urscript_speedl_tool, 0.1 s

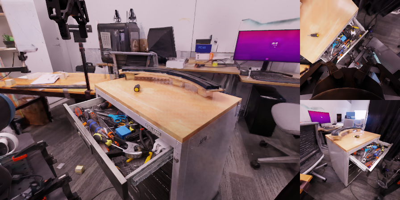R -214 7 467, 2 100 1, -12 1 -99, 84. Camera 295, 0 41 91, 100 1 0

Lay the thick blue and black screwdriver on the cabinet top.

speedl(in_tool([-0.034, -0.067, 0.245, -0.05, -0.02, 0.59]), a=5)
rq_move(42)
